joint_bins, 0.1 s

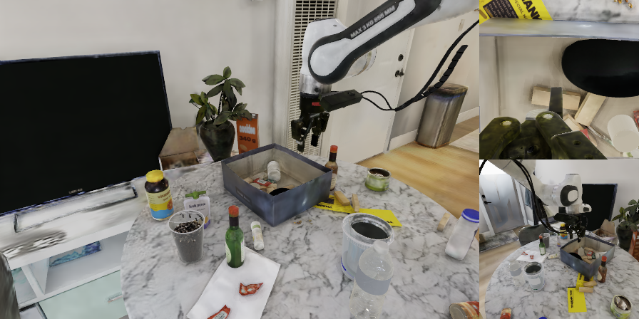R joints -15 30 11 -95 -7 128 5, 687 -71 239, 3 -1 -100, 13 99 -1, 57. Camera 267 612 584, 65 -61 -44, -69 -72 -2

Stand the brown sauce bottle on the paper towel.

126 129 127 129 130 129 126 167
